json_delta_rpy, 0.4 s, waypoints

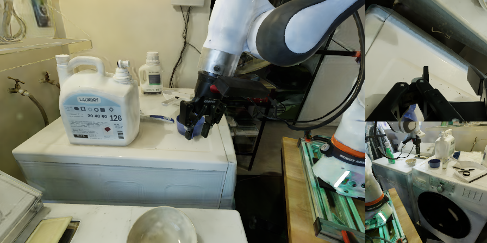R 452 303 218, 13 17 -98, 52 83 21, 56. Camera 323 689 479, 36 -80 -48, -90 -42 3

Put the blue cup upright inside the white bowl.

{"arm": {"position": {"x": 42.9, "y": -178.0, "z": -7.8}, "rotation": {"roll": -6.4, "pitch": 5.6, "yaw": -5.0}, "grip": 0.64}}
